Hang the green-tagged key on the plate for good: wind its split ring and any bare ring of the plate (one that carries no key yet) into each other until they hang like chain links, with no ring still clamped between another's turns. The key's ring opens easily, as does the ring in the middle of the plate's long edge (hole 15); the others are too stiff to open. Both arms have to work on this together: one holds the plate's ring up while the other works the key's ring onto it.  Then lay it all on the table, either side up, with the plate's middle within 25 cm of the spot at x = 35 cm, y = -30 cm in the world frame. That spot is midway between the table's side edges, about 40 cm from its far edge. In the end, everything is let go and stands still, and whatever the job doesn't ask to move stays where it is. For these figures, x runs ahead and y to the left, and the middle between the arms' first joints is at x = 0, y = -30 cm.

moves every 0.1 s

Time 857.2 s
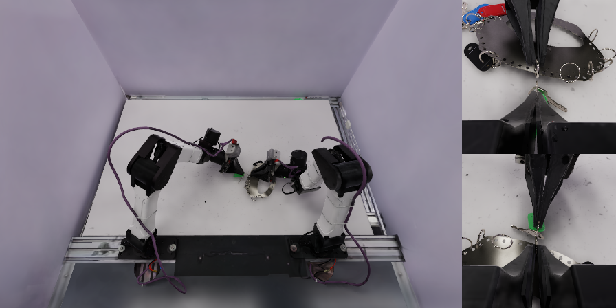C559 R521702346402512514514499599002 L517700351590533472472494404002

hold
hold
hold
hold
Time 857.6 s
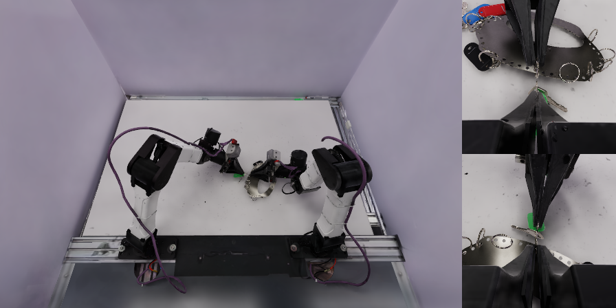C559 R521702346402512514513497599002 L517700351590533472472494404002

hold
R500498501501500500499
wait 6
R499499501
R498499501
R498499501
hold
hold
hold
hold
hold
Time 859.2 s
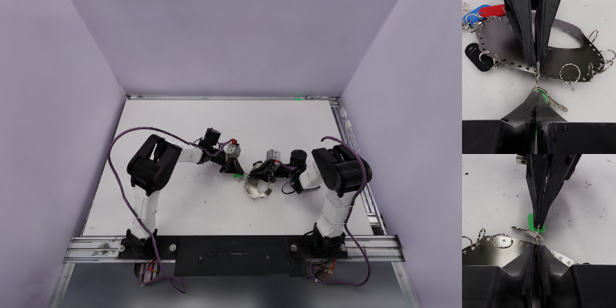C559 R520702346402512513513497599002 L517700351590533472472494404002

hold
hold
R500500502
R500500502
R501500503
R501500503
R501500503
R501500502
R501500502
R501500502
R501501502
R501500502
R501501502
R501501502
hold
R501501501501501499499
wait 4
R500501500
hold
hold
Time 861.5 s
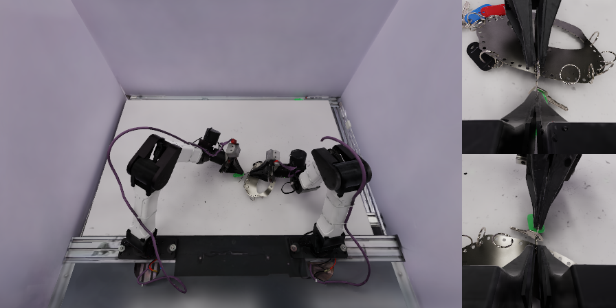C559 R520702347402512514513495599002 L517700351590533472473494404002

hold
hold
R500499497
R500499497
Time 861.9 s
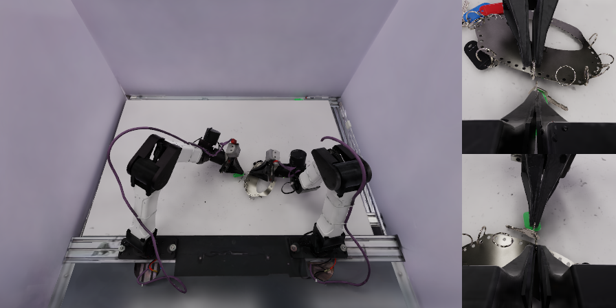C559 R521703347402513515515495599002 L517700351590533472473494404002

R500499498
R499498498
R499498498
R499498498
R500498498
R500498499
